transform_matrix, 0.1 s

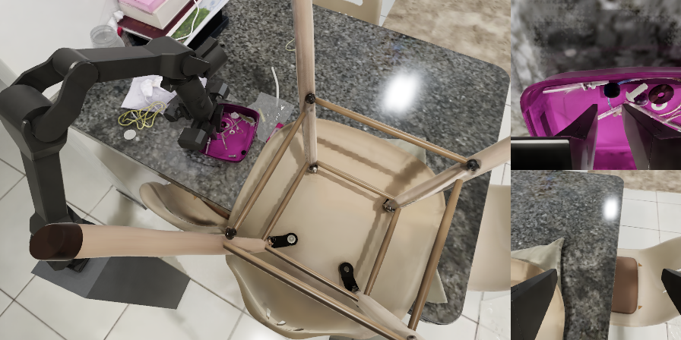R 348 -391 277, 76 2 -65, 2 -100 0, 86. L 381 239 30, 2 -25 -97, 100 6 0, 20. Camera 21 -10 648, 43 17 -89, 36 -93 0
right matrix: 0.651 0.024 0.758 0.348 0.018 -1.000 0.016 -0.391 0.759 0.003 -0.652 0.277; gripper: 0.086
left matrix: -0.062 0.998 0.019 0.381 0.967 0.065 -0.247 0.239 -0.248 0.003 -0.969 0.030; gripper: 0.020

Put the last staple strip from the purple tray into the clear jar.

right matrix: 0.651 0.024 0.759 0.348 0.017 -1.000 0.016 -0.391 0.759 0.002 -0.651 0.277
left matrix: -0.046 0.999 0.028 0.386 0.969 0.052 -0.243 0.239 -0.244 0.016 -0.970 0.061
